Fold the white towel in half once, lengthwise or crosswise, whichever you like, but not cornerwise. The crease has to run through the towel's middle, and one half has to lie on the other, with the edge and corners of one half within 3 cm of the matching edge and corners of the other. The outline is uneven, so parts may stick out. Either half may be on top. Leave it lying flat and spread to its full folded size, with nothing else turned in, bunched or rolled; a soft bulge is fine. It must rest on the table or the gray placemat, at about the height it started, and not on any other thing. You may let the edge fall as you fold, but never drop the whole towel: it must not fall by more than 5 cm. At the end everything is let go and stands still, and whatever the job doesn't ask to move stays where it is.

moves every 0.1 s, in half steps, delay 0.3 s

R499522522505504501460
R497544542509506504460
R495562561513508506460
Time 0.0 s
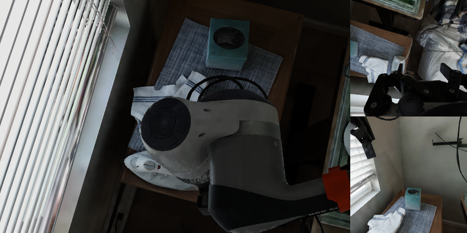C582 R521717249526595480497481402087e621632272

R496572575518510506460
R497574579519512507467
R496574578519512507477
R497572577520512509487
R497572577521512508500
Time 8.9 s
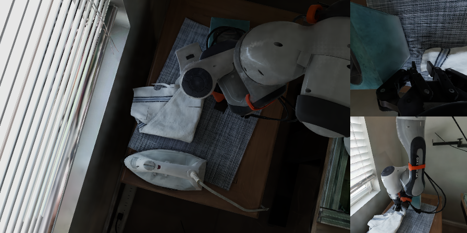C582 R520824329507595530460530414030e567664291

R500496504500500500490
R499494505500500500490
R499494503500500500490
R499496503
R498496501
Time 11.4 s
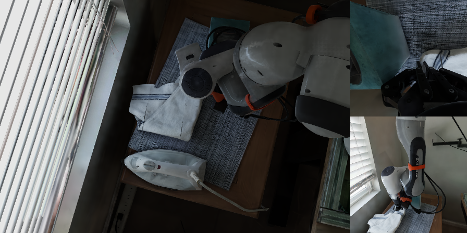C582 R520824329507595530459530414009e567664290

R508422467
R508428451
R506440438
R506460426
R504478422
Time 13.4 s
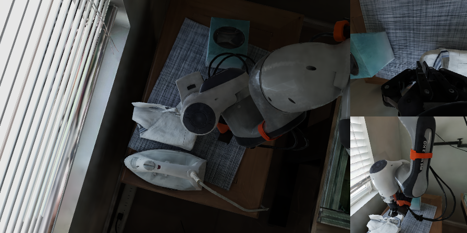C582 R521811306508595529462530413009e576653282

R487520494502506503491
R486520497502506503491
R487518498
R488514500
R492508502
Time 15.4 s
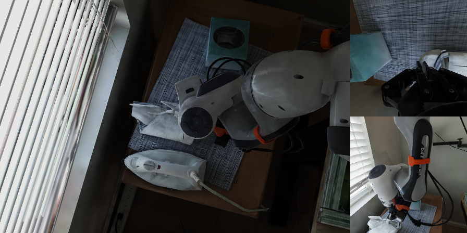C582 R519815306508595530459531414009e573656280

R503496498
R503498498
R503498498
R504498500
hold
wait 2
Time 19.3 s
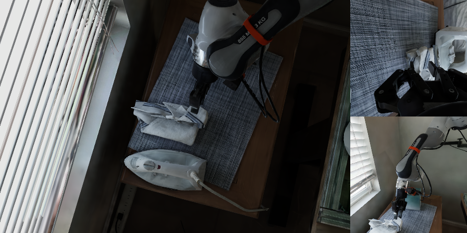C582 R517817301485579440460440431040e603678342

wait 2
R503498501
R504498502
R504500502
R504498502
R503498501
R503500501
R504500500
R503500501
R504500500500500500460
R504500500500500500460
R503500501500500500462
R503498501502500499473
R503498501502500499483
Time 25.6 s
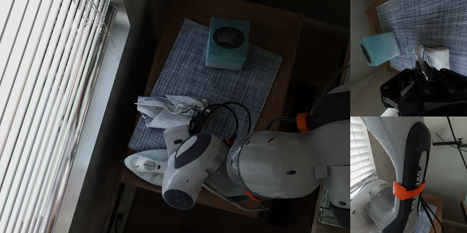C582 R517811295516575565460565435013e569662256

R499508498
R499508498
R499508498
R499506498
R501506497
R501506497
R501506497
R501506497496498500514
R501506497496498500512
R501506497496500500512
R502504499497500499505
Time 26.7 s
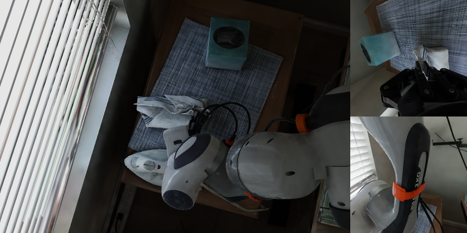C582 R516811295516574565460565435013e569663256

R498496501
R498492501
R498492501
R500492500
R502492499
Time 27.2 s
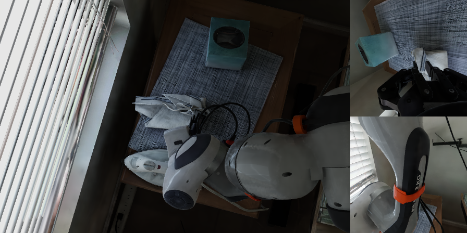C582 R516813295516575564461565434025e568664256

R502492499
R503492498
R503492498
R504494500
R507496500
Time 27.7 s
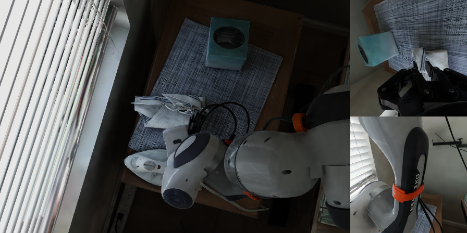C582 R516813295516575564460564434025e568663256

R507498500
R507498500
R505498501
hold
hold
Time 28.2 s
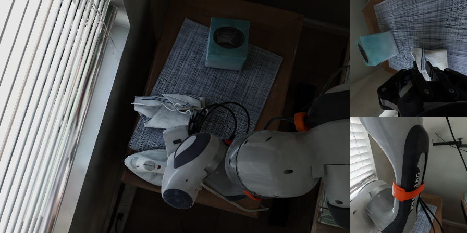C582 R516813295516575564460564434025e568663256

R498502492
R494504483
R493508474
R490510469
R487510468
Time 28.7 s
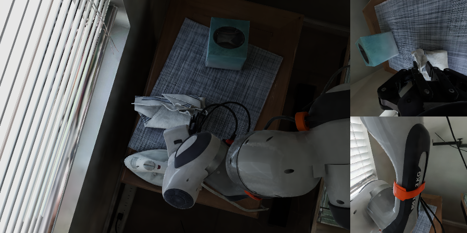C582 R516812295516576564461564434025e569663256

R487510468
R487502471490504503500
R488494472476506507500
R490470480461506510500
R497446488451504511500
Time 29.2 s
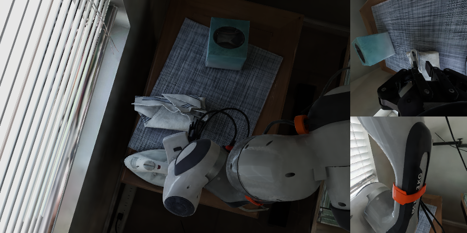C582 R515813289514577562462563432025e569662257

R507416503445504513500
R513394511443504514500
R521374522441504515500
R525362529442502517500
R526356535444502515500
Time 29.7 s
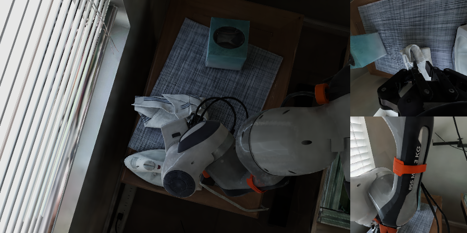C582 R512807287510590542458542419025e576654265

R527354537445500517500
R520398521461500512500
R516442504478500506500
R513482487491500501500
R507504477493500497500
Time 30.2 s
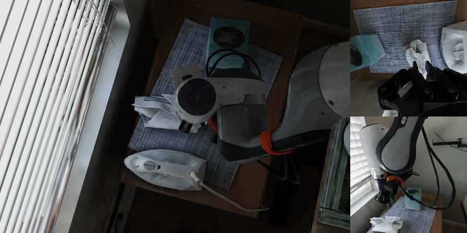C582 R514782296502600507455507411025e597638279

R502512480495502496500
R500510488496504498500
R497508495
R496506498
R496506498
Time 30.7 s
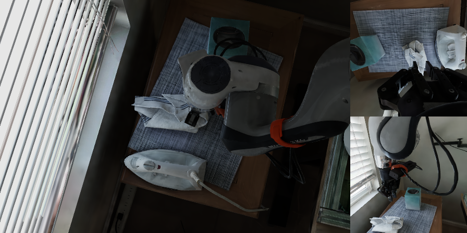C582 R517776296499600501456501410025e605635279

R495504499
R495502499
R493500500
R493500500
R496498500
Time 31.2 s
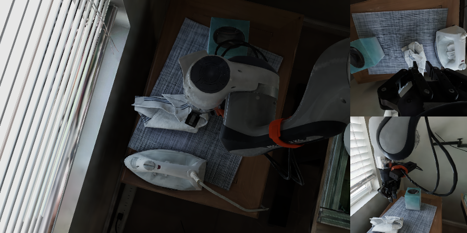C582 R517777295500600500455500411025e605635279

hold
hold
hold
hold
hold
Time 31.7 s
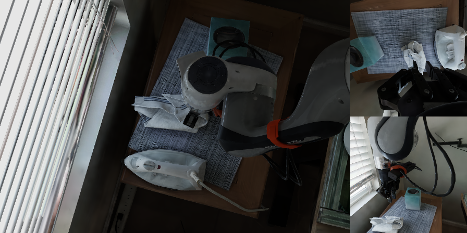C582 R516777295500600500455500411025e604636279

hold
hold
hold
hold
hold
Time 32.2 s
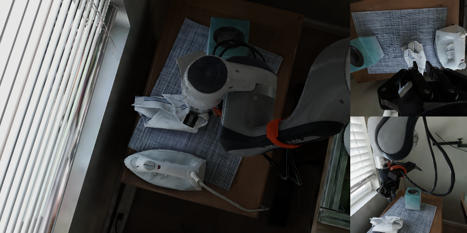C582 R516777295500600500455500411025e604636279

hold
hold
hold
hold
hold
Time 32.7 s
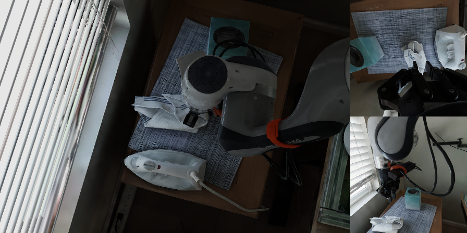C582 R516777295500600500455500411025e604636279

hold
hold
hold
hold
hold
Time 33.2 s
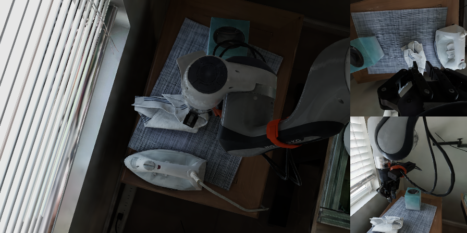C582 R516777295500600500454500411025e604636279

done
